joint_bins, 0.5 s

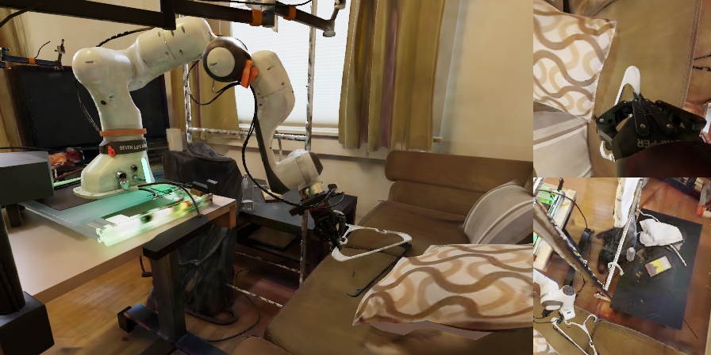R joints -64 71 11 -87 -100 144 31, 339 -570 115, -19 -57 -80, -4 82 -57, 7. Camera -520 -850 596, 81 52 -27, 54 -84 0

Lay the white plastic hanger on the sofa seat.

143 154 117 152 108 110 160 0
